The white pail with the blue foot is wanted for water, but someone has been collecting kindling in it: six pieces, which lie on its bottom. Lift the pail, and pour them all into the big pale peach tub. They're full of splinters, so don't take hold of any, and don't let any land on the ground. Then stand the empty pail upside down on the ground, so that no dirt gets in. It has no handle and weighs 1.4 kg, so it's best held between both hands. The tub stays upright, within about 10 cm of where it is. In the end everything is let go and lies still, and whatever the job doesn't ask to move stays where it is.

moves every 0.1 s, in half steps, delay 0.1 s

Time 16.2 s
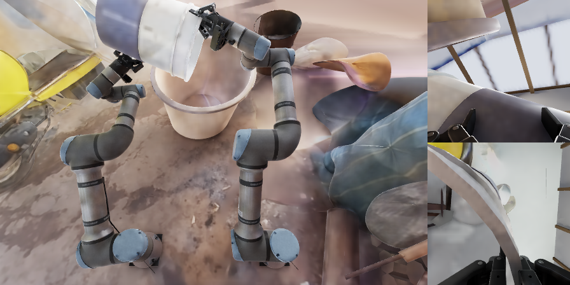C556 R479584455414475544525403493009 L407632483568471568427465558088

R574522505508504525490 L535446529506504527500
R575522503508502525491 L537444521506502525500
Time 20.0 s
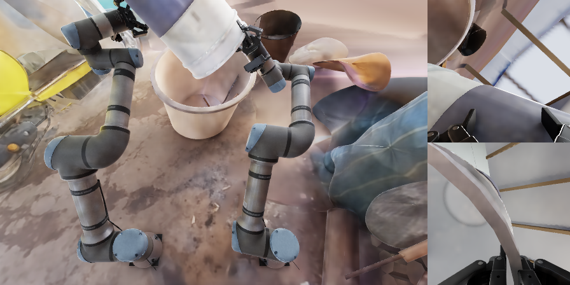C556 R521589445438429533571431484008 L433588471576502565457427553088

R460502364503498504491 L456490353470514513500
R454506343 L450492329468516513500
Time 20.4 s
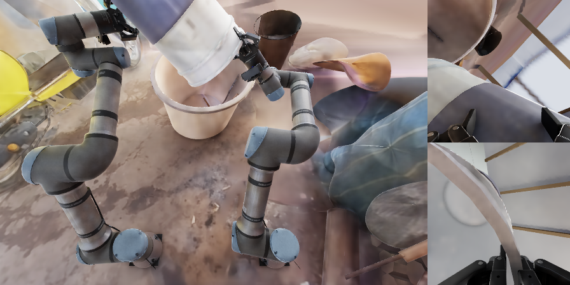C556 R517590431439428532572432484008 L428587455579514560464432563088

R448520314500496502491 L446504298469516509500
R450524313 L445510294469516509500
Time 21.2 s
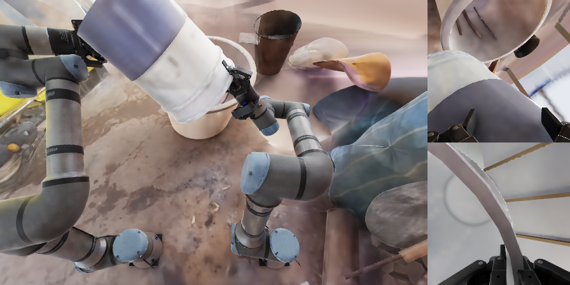C556 R505598386439427530573433486008 L414592404583535543478449583088

R453594347500492500492 L448580312474506502500
R454604355500490500492 L447592318474506502500
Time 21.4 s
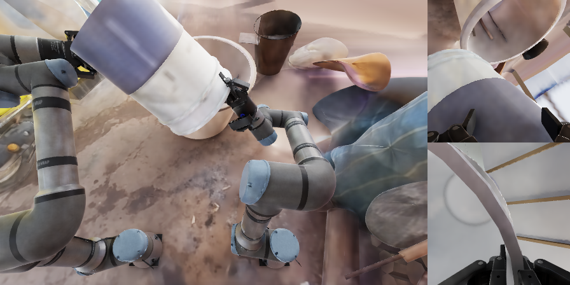C556 R503603376439427529573433487008 L411596392584538540480453586088

R452618368500490498492 L446610330476506500500
R454626378500490498492 L446624340475506498500
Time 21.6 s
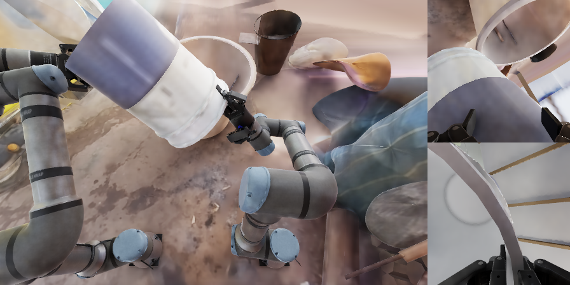C556 R500609368438426528574434488008 L407602382584540537481458589088

R452634392499490494492 L447640358475506496500
R451638404499490492492 L445650373475506494500
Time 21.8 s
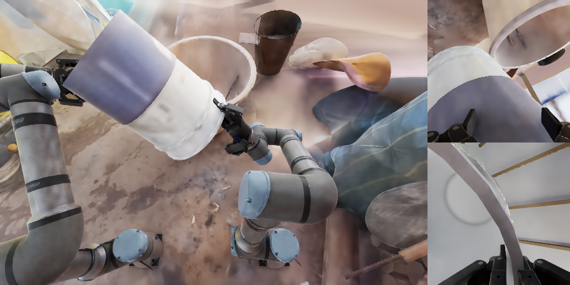C556 R497617361437427526574433490008 L404610372584542534482462591088

R452640422498492488492 L446662393474506490500
R452640436498492486492 L446668409476506487500
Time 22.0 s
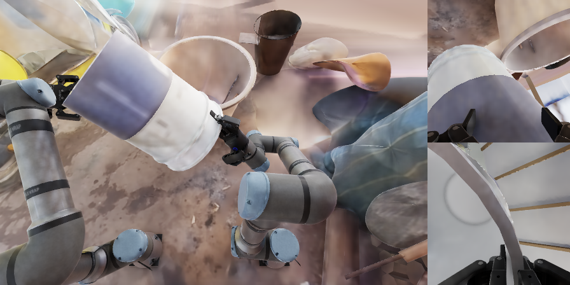C556 R494625355435428525573432492008 L401619365585542530483467593088

R453636452498494484492 L447674427478508485500
R452634463499496482492 L447676441477508483500
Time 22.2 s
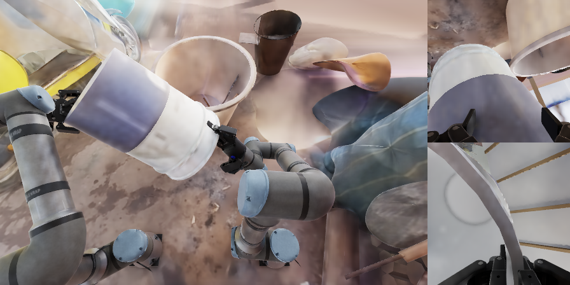C556 R492633352433430525571430493008 L397629360587542527484472595088

R452628475499496482492 L447678457479508481500
R453624483499498480492 L449678469479508479500
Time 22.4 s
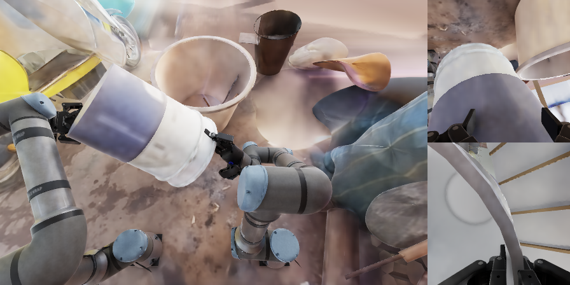C556 R489641350430432524568427494008 L394640357589540524485477596088

R454618489499498480492 L452674479481510479500
R455612495497498478492 L453672485483510478500
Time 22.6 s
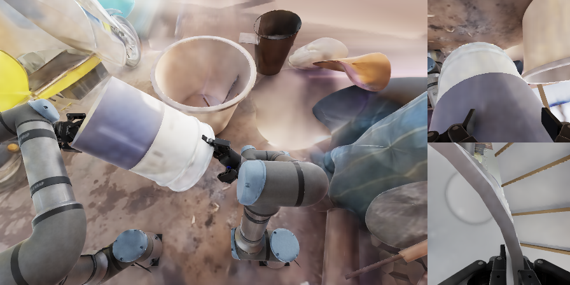C556 R487647349428435524566425494008 L392648356590538521485481597088

R455608499497498478492 L456668490485510478500
R456604501497498478492 L456666492485510478500
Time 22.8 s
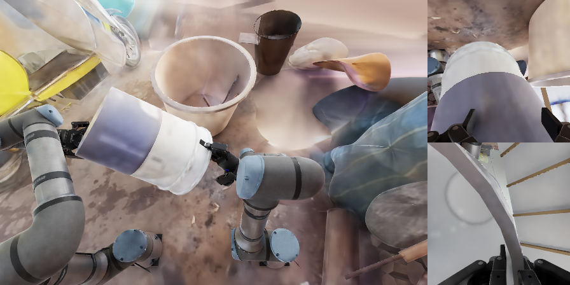C556 R483655349425439524562422495008 L389661355593534517487486598088

R456600503499498478492 L459662496485508478500
R456596504499498480492 L461658498487508478500
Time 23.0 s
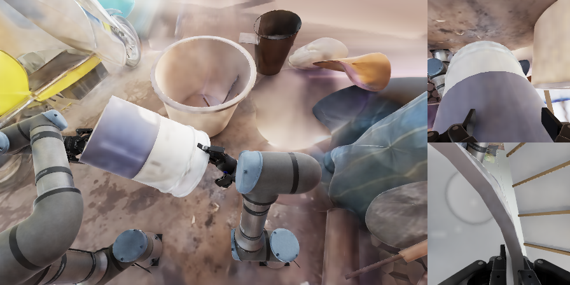C556 R481661350422442524559419495008 L386671354594530514489489599088

R456592504499498480492 L463654497487508480500
R456590506499498480492 L464650499489508479500
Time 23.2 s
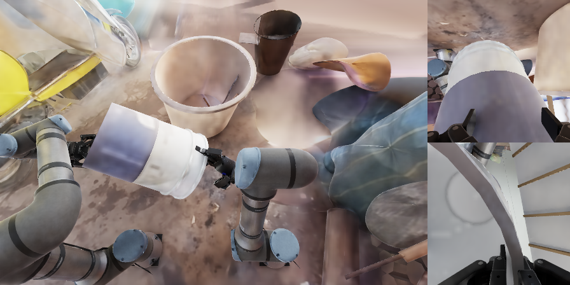C556 R478667350420446524555417496008 L384680354596526512490493599088

R456586506499498480492 L465646499489506479500
R457584508499498480492 L465642499489506481500
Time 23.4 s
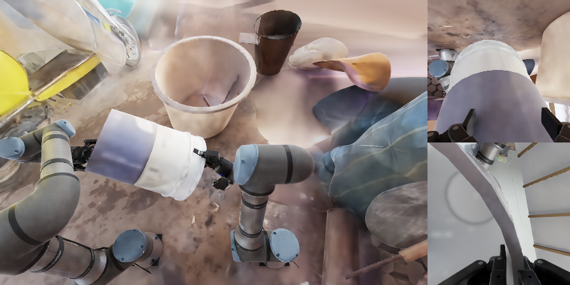C556 R476672350417449524552415496008 L382689354597523509491495600088

R459580508499498482492 L467636499491506481500
R461576508497498482492 L469630498491504483500
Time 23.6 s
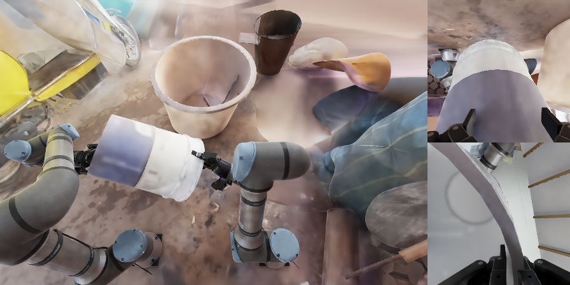C556 R473677351415452524548413496008 L380697354598519508493497600088

R462572506498498484492 L473622498491504483500
R462568506498498484492 L475616496491504483500
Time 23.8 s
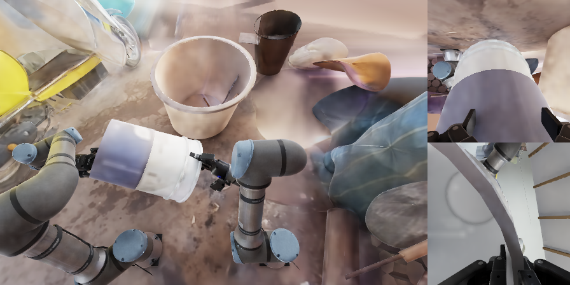C556 R471681352414455524545411497008 L378705354599516507494499600088

R464562503500498484492 L475606496494502485500
R466558503500498486492 L477600495494502485500
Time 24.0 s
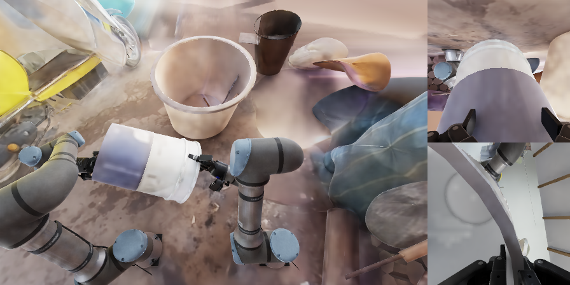C556 R469685352412458524542409498008 L376711354599512505494501600088

R470550502500498488492 L479586495496502488500
R474544502501498490492 L481574495497502490500
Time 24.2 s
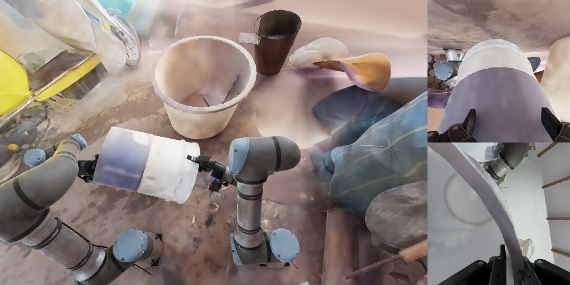C556 R467688352411460523540409498008 L375716354599510505495502600088

R480534501499498492492 L485556496497500492500
R484526500499498494492 L488542498497500494500
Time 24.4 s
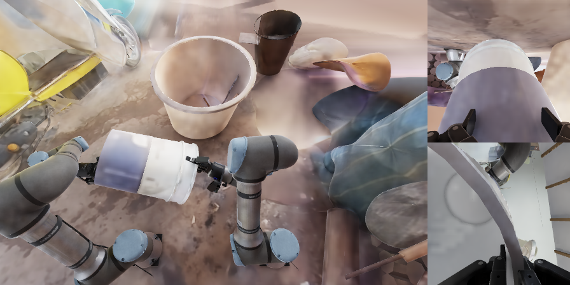C556 R466690353410462523538408498008 L374720354600508505495503600088

R490518498499498496540 L491528497
R495512497499498496540 L494518499
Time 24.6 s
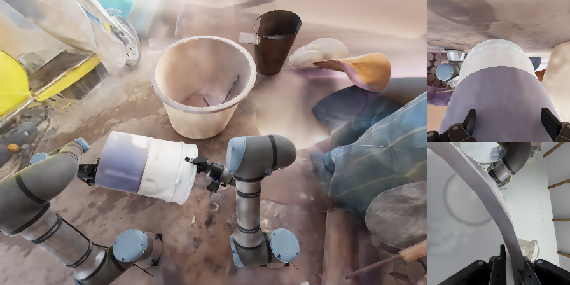C556 R465692353410463523537407498008 L374723354600507504495503600088

R499508496500498498540 L496510499
R503506495500498498540 L496506499
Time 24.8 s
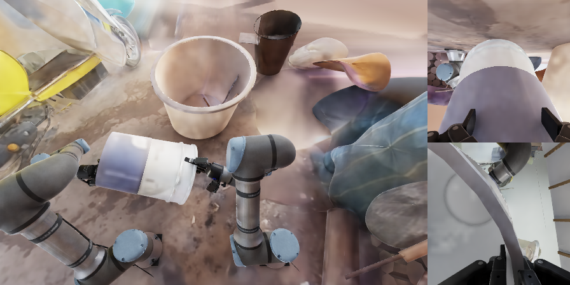C556 R465693353410464523537407498015 L373724353600507504495503600088

R509506495500500498540 L496504501
R511508494500500500540 L498502500
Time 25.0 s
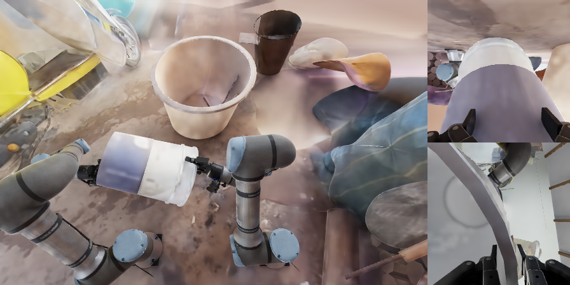C556 R465693353409464523537407498045 L373725353600506504495504600088

R511506494500500500540
R511506494500500500539
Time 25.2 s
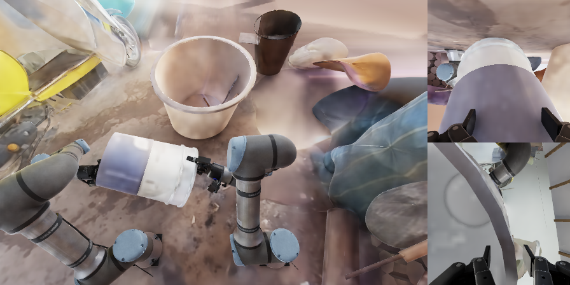C556 R466693352410464523537407498052 L373725354600506505495504600088

R509506495500500500535
R505504495500500498524
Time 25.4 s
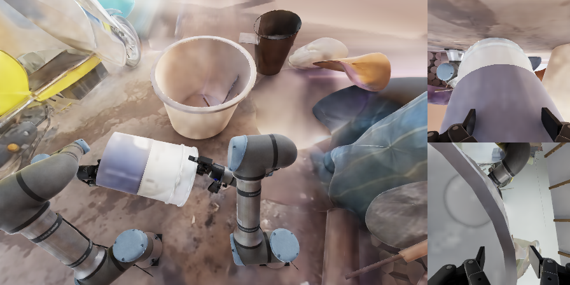C556 R466694352410464523537407498078 L373725353600506505495504600088

R503504495500500498509
R501502496
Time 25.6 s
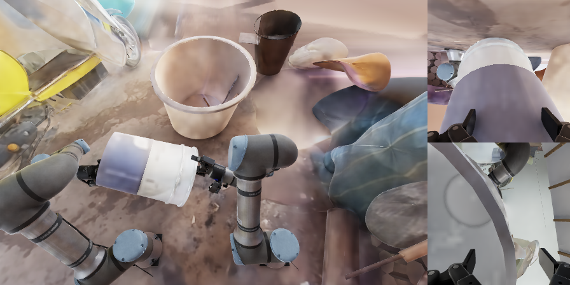C556 R467694352410464523537407498087 L373725353600506505495504600088

hold
hold
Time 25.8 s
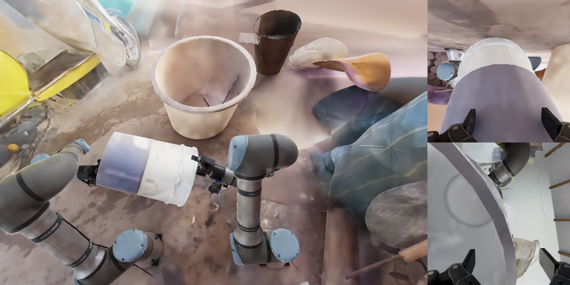C556 R467694352409464523536407498087 L373725353600506505495504600088

hold
hold
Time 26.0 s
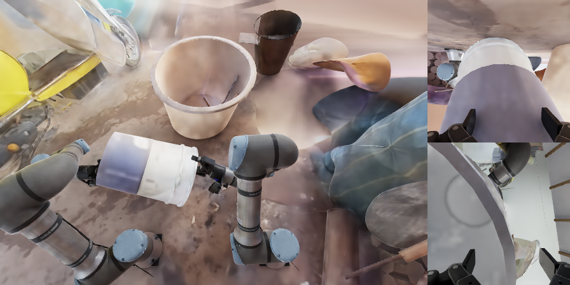C556 R467694352409464523536407498087 L373725353600506505495504600088

hold
hold
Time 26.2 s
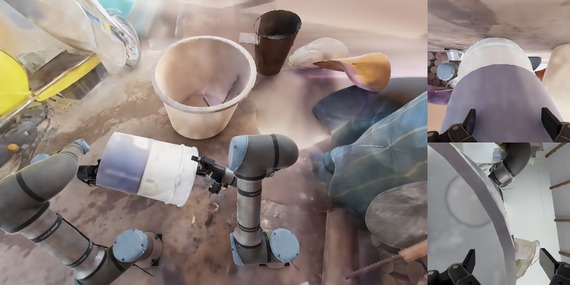C556 R467694352409465523536407498087 L373725354600506505495504600088

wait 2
R518508501498504500500
R535514501496508501500
R571526500494516501500
R601534499490524501500
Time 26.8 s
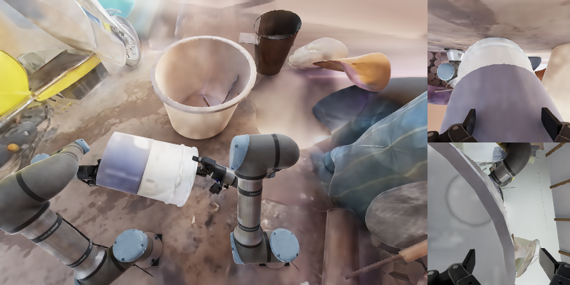C556 R469695352410465525536407498087 L373725354600506505495504600088

R629504511484534502500
R647472525480540503500
